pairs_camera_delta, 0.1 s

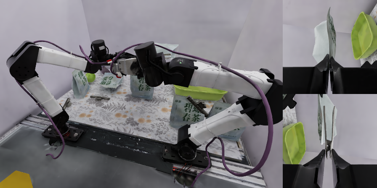R 53 -141 565, -10 -48 87, -5 -87 -48, 12. L -19 -184 693, 99 2 -15, 5 88 46, 0. Camera 576, -1 -82 -57

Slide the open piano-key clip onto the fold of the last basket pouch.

R: position x=-3 y=-15 z=+12 rotation rx=-0.5 ry=-0.8 rz=-0.7 grip=-12 | L: position x=+0 y=+0 z=+0 grip=-1
